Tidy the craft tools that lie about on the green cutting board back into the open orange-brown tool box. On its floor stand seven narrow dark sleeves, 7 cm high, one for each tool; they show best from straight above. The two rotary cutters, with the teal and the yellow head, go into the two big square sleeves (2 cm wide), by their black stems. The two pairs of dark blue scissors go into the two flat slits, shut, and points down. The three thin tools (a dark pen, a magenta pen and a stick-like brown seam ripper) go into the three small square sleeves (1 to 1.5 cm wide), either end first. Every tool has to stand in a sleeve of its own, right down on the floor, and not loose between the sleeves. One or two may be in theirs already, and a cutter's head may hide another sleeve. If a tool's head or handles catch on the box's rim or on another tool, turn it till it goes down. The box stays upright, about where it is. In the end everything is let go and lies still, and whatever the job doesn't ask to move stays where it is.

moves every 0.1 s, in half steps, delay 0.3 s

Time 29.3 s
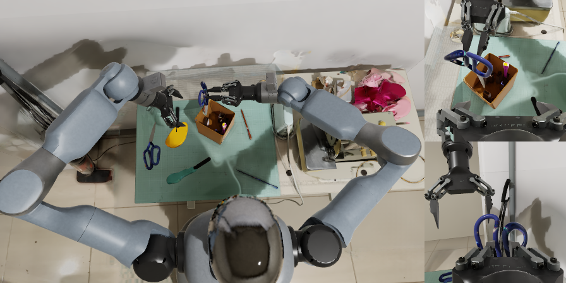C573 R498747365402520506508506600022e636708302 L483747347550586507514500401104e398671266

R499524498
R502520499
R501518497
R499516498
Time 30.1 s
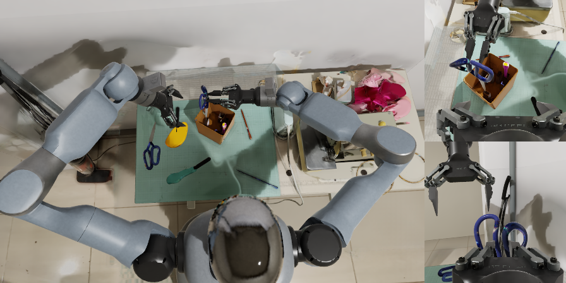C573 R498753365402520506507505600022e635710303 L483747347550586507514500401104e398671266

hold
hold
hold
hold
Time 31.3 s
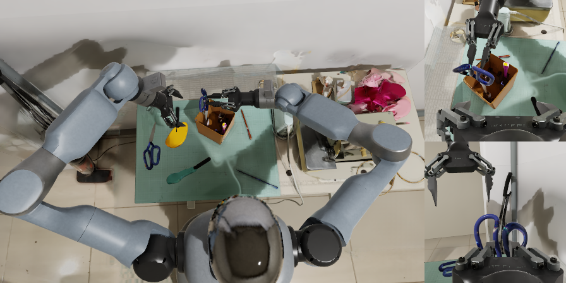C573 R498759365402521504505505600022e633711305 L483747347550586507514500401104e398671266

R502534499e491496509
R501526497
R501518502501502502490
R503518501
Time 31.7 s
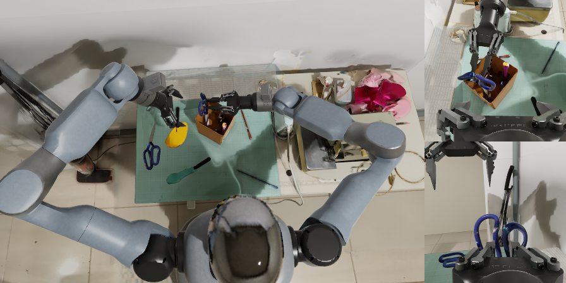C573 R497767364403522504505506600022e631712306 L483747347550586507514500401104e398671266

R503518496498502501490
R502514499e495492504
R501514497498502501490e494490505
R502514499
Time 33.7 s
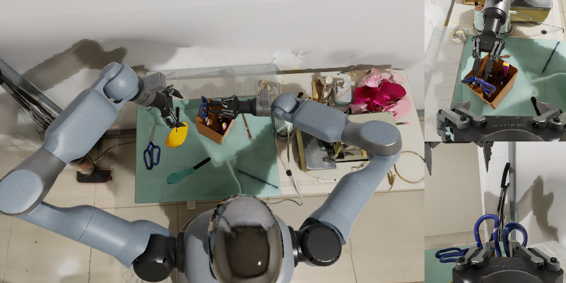C573 R498773364402520507508506599030e630712308 L483747347550586507514500401104e398671266

hold
hold
R520496500
R537492498
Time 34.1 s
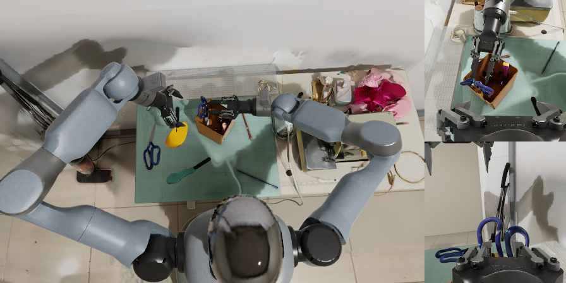C573 R498773364402520507508506599032e630712307 L483747347550586507514500401104e398671266

R531494501
R534476497
R544458495
R534468502
R509488500
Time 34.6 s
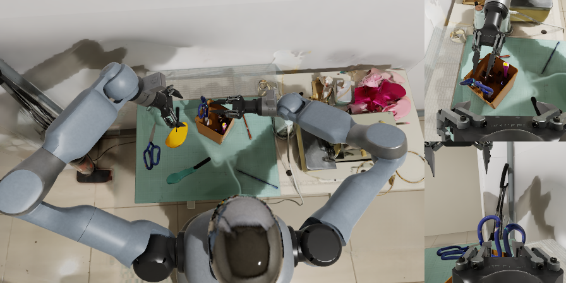C573 R504771363402520506508507599032e634710304 L483747347550586507514500401104e398671266

R498498496
hold
hold
hold
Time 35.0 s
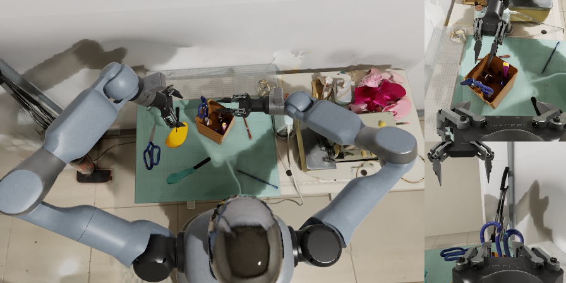C573 R508767363402520507508506599032e637708301 L483747347550586507514500401104e398671266

R502500499500502500500e505500496
R504500500496510502500e514502487
R511502499494518501500e525502473
R516504492490524498500e536502459
R522502485488530499500e543502446
R526500476488534497500e548502438
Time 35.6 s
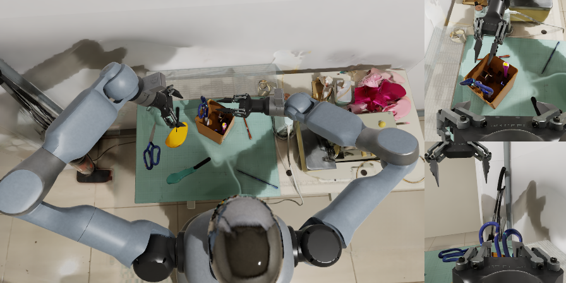C573 R509767364403521513515509598032e640708298 L483747347550586507514500401104e398671266

R533504467487536495500e548502429
R536498459490536494500e546502423
R540498453490534494500e542500420
R540492448492532493500e538500422
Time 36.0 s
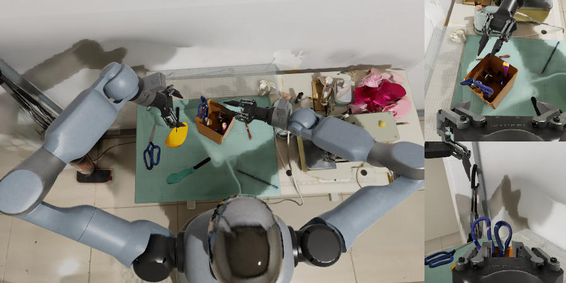C573 R516768363410526535540515590032e648709287 L483747347550586507514500401104e398671266

R541492447493530490500e533498425
R537488447496526491500e525498431
R531486452497522493500e519498442
R522488463497516495500e513498456
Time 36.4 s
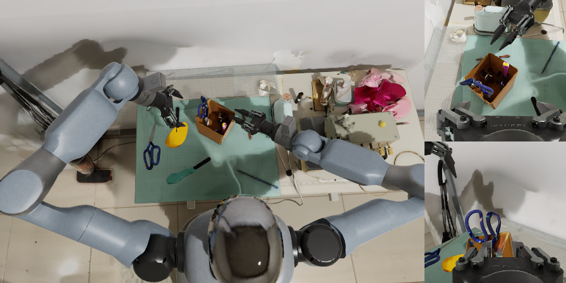C573 R526768355424534555562517576032e656709272 L483747347550586507514500401104e398671266

R512492474498508496500e507500472
R506496488e503500488
hold
hold
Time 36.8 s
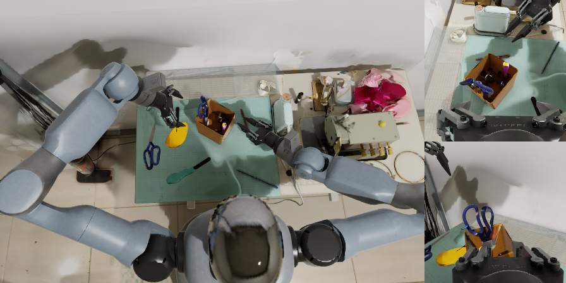C573 R531766348432539563572515568032e659708263 L483747347550586507514500401104e398671266

hold
hold
R501504502e498500505
R496514502500506500500e495502518
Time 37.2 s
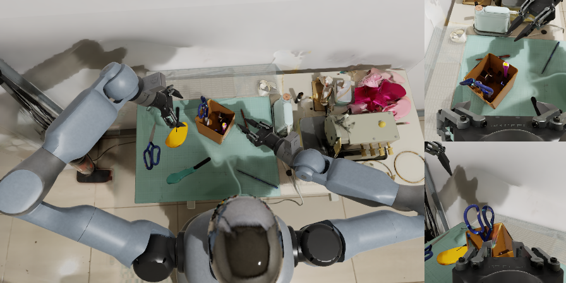C573 R532766348433539563572515568032e659708263 L483747347550586507514500401104e398671266

R495526504497510499500e490504536
R492542497495512498500e485504549
R496552497494518496500e480504560
R500562491492520493500e473504570
R508570483489520492500e468504573
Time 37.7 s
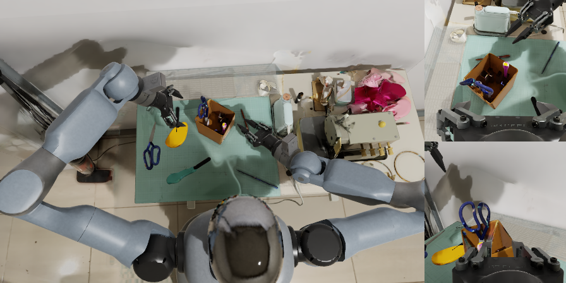C573 R532771349438540567577515562032e657709268 L483747347550586507514500401104e398671266

R518576476489522490500e463504575
R528578471489524485500e458504575
R534576464488522484500e455504572
R541568461488520484500e456502565
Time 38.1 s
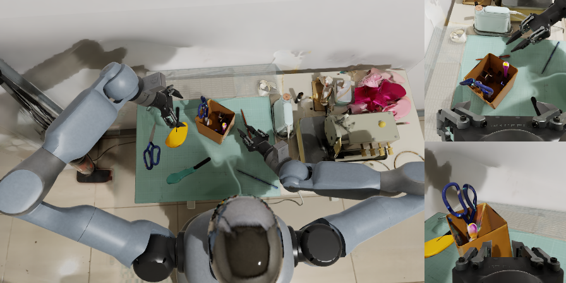C573 R535785347452548574587513548032e651709282 L483747347550586507514500401104e398671266

R545560463490518483500e458502555
R543546469493516486500e462504547
R535534475495512489500e470504534
R520520482497506493500e481504520
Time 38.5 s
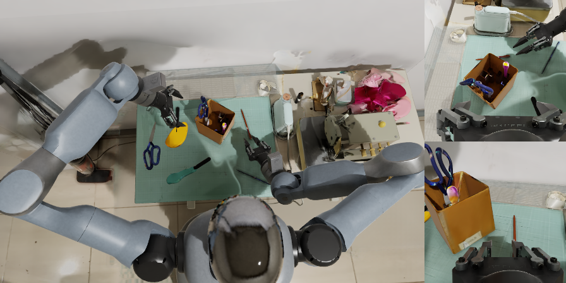C573 R543799340471559576595505532032e643710294 L483747347550586507514500401104e398671266

R506506493e491502509
hold
hold
hold
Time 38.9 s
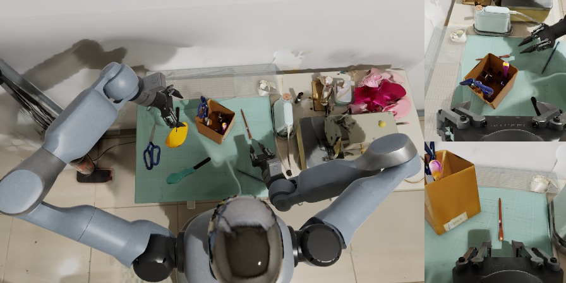C573 R548803337479562576596501527032e639710299 L483747347550586507514500401104e398671266

hold
R495520522
R489542543
R492546553
R493540550
R493534545e471508527
